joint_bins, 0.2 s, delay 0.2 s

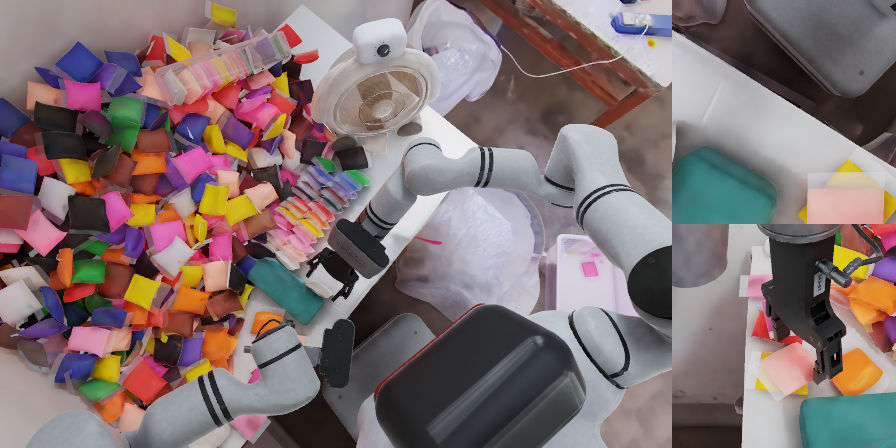R joints 36 97 -123 -87 -97 -63 116, 265 5 70, -7 65 -76, 98 17 5, 64. L joints -62 -90 154 114 121 84 -146, 216 140 41, 8 8 -99, -70 71 0, 62. Camera 180 42 849, 21 -16 -97, -61 -79 0

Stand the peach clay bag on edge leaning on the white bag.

99 128 137 125 145 136 100 255 129 128 129 127 129 127 129 255
